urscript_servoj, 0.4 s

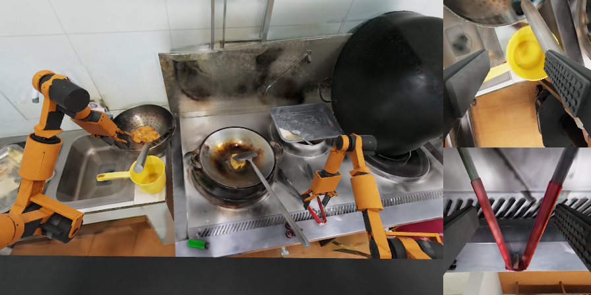R joints 130 -75 -95 -63 12 115 -15, 403 -407 46, -23 -4 -97, 18 -98 0, 72. L joints -119 -85 114 -113 -14 121 -21, 530 342 269, 28 -5 -96, -16 -99 0, 54. Torso joints 40. Base. Camera 59 0 858, 62 -3 -79, 0 -100 4
servoj([2.2653, -1.3015, -1.6565, -1.0920, 0.2082, 2.0135, -0.2535]) # right
rq_move(2) # right
servoj([-2.0732, -1.4920, 1.9883, -1.9783, -0.2394, 2.1171, -0.3711]) # left
rq_move(66) # left
set_torso([0.040])
set_base([0.000, 0.000, 0.0000])

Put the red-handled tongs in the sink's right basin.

servoj([2.2601, -1.3023, -1.6567, -1.0871, 0.2088, 2.0025, -0.2504]) # right
rq_move(255) # right
servoj([-2.1366, -1.6457, 2.1595, -1.9441, -0.2043, 2.1457, -0.4141]) # left
rq_move(58) # left
set_base([0.000, 0.000, -0.0003])
